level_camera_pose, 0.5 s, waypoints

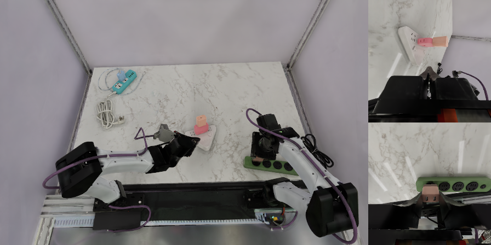R 288 881 362, 4 95 30, 99 1 -16, 41. L 27 832 418, 35 52 78, 38 -84 38, 0. Camera 956, -2 86 52, 100 3 0
R572720340504595530599501484041 L507708354535552578538416538000

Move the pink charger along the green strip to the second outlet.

R572724339505595531599501483000
